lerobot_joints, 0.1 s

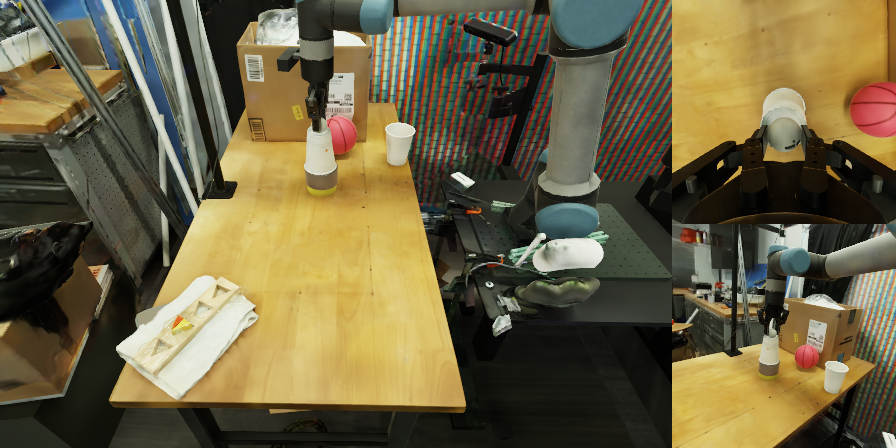R joints -197 -75 82 -97 -90 -7, 611 -48 206, 0 0 -100, -17 -99 0, 37. Camera 530 811 627, 4 -75 -66, -100 -4 0
{"j1.pos": -197.3, "j2.pos": -75.1, "j3.pos": 82.0, "j4.pos": -97.0, "j5.pos": -89.8, "j6.pos": -7.3, "grip.pos": 44}

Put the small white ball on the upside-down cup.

{"j1.pos": -197.2, "j2.pos": -75.3, "j3.pos": 81.5, "j4.pos": -96.2, "j5.pos": -89.8, "j6.pos": -7.3, "grip.pos": 43}
